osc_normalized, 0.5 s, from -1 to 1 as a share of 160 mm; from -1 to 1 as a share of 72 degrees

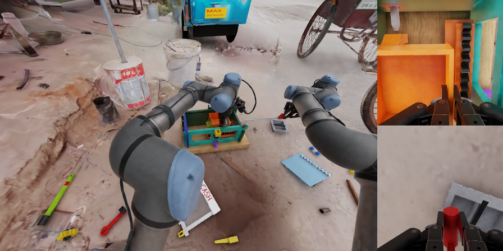R 795 -615 81, 11 21 -97, -98 -17 -15, 20. L 637 -146 144, 0 0 -100, -99 -17 0, 7. Camera 94 4 750, 66 6 -75, 6 -100 -3

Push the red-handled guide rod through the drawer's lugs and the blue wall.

[-0.007, 0.000, 0.057, -0.015, -0.027, 0.000, 0.99, 0.008, 0.002, -0.001, 0.000, 0.000, 0.000, 1.00]
